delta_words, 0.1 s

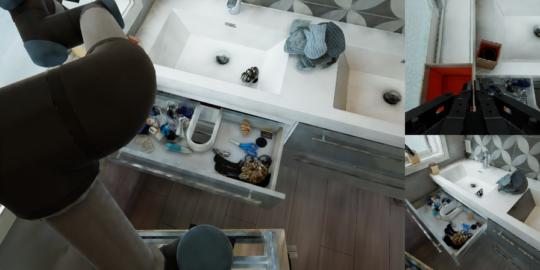R -375 603 646, 15 87 47, 95 0 -30, 4. Camera 814, -2 90 44, 100 2 0

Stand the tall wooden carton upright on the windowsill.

R open 18
